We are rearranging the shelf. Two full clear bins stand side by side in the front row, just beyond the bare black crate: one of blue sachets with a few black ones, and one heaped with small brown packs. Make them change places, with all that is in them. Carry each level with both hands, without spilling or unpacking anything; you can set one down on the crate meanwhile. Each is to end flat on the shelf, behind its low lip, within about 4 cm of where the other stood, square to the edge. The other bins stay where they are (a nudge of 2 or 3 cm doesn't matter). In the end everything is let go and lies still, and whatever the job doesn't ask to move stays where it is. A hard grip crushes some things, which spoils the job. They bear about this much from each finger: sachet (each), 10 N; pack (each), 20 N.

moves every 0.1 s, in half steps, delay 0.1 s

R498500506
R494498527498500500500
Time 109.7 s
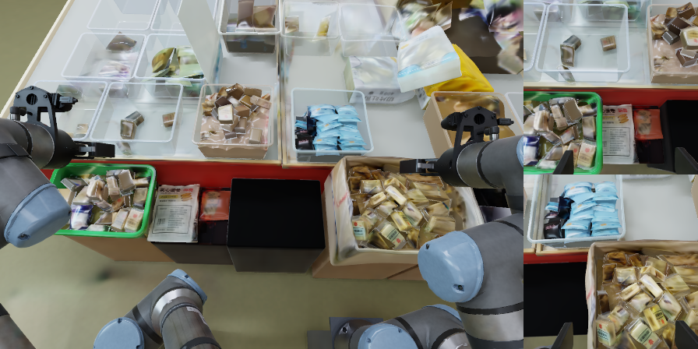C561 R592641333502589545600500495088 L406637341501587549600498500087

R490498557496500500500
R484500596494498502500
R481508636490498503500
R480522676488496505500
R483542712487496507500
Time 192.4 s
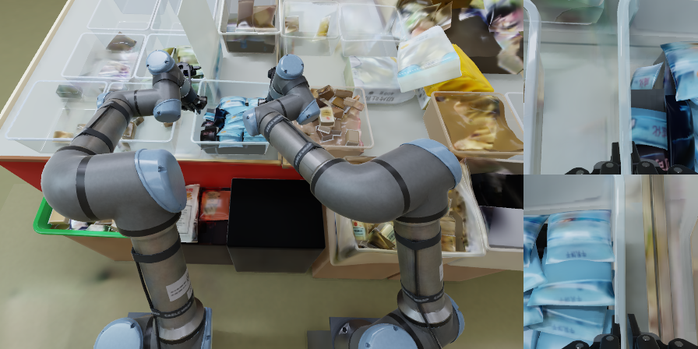C561 R511717438487596527599514498011 L440715439514595526599486498011

R502514500 L502516498
R502514498 L502516498
R502514498 L502516498
R502514498 L502516498
R500516498 L502516498
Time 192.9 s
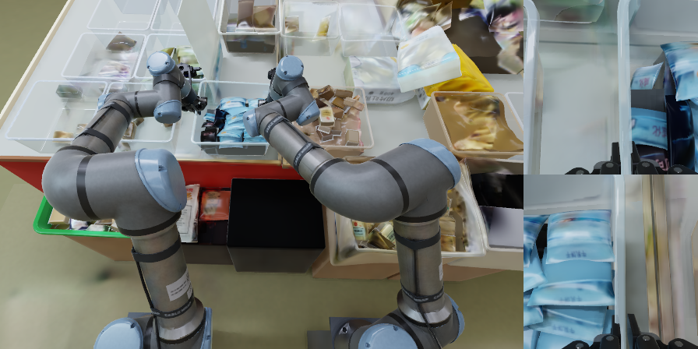C561 R511718438487596527599514498011 L440716439514595526599486498011

R500514498 L502516498
R500514498 L502514498
R500512498 L502512498
R500510498 L502510498
R500508498 L502510498
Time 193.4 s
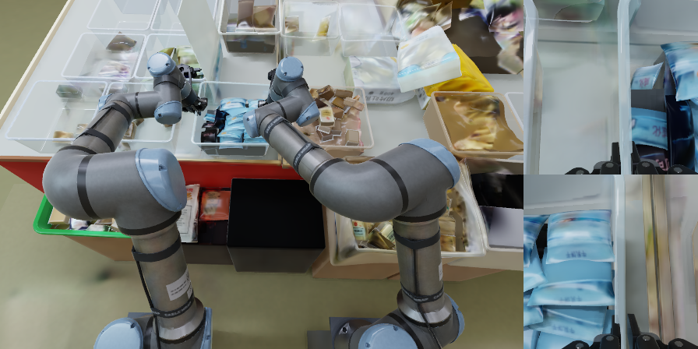C561 R511718438487596527599514498011 L440717439514595526599486498011

R502508498 L502508498
R500506500 L502506498
R500504500 L502504498
hold
hold
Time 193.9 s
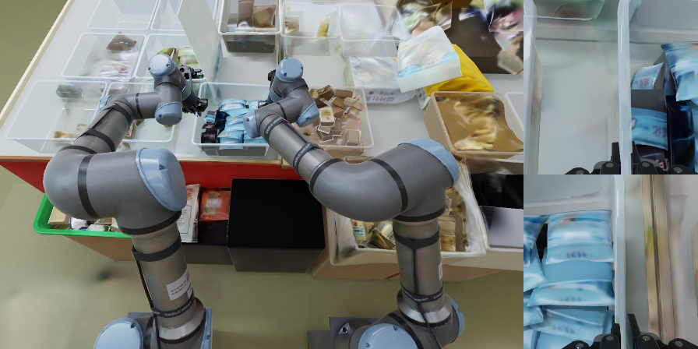C561 R511719438488596526599513498011 L440718439514596526599486498011

hold
hold
R500500500500500502537 L500500500500500500537
R500498500500500500537 L500498500498500500537
R500496500500500500537 L500496500498500500537
R500492500500500500537 L500492500498500500537
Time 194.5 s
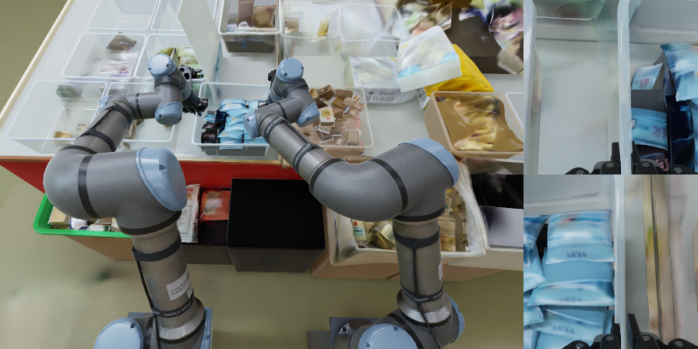C561 R511719438487596526599514498013 L440718439514596526599486498016

R500482500500500500533 L498478502500500500526
R502470500500500500517 L498468500500500500512
R502458498 L498458500
R502448500 L498448502
R502444500 L496444502
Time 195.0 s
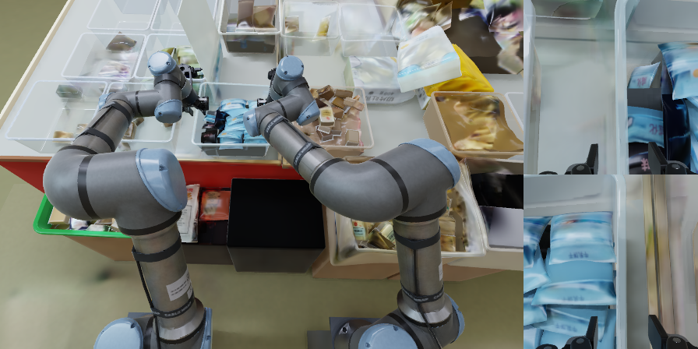C561 R511717438487596526599514498048 L440716439514596525599486498047

R502444500 L496442502
R502444500 L496442502
R502446500 L496442502
R502444500 L496442502
R502444500 L498442502
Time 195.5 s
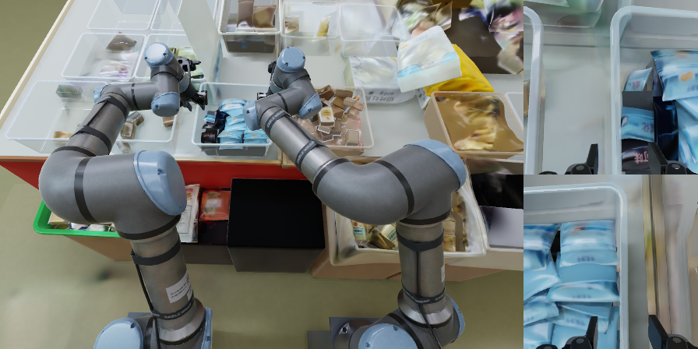C561 R511710438487596526599514498048 L441709439514596525599486498048

R502444500 L498442500
R502444500 L498442500
R502446500 L496444500
R502458500 L496454502
R502470498 L496466502
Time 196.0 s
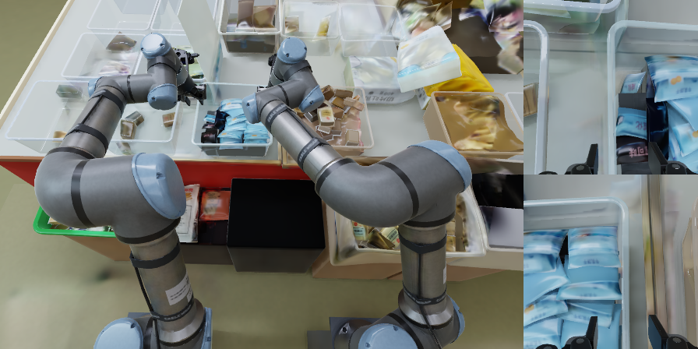C561 R511703438487596526599514498048 L441702439514596525599486498048

R502480498 L496476502
R502486498 L496484502
R502490500 L498488500
R502492500 L498490500
R502492500 L498494500
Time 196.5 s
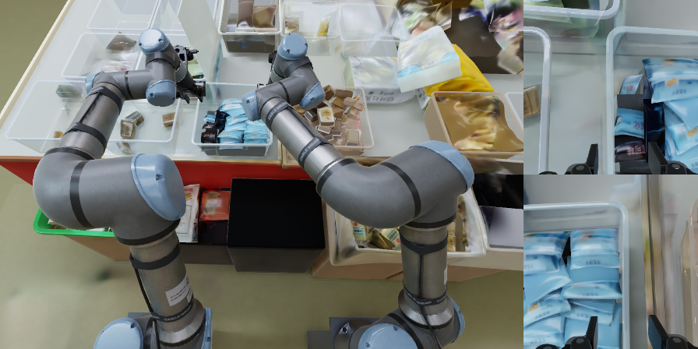C561 R511700438487596526599514498048 L440699439514596525599486498048

R502494500
hold
hold
hold
hold
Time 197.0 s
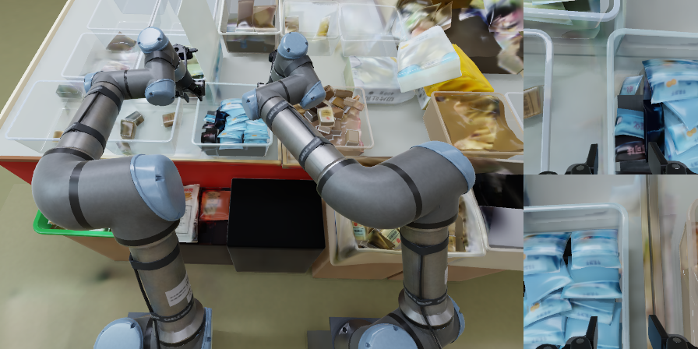C561 R511699438487596526599514498048 L440698439514596525599486498048

hold
hold
hold
hold
hold
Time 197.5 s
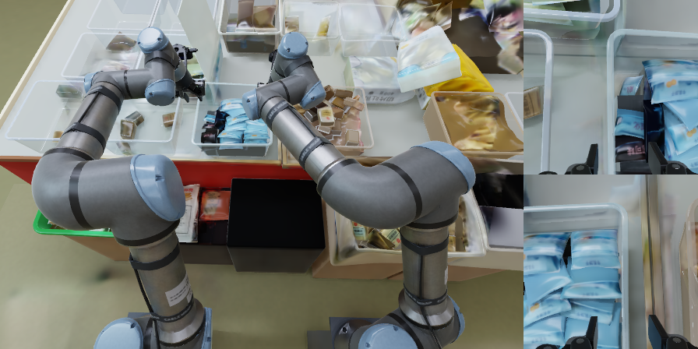C561 R511699438487596526599514498048 L440698439514596526599486498048

hold
hold
hold
hold
hold
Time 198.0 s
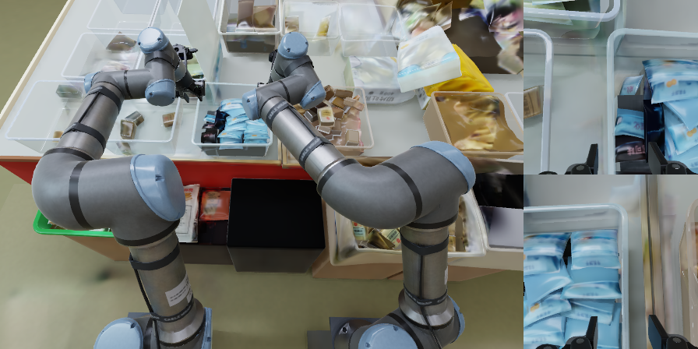C561 R511699438487596526599514498048 L440698439514596525599486498048

done
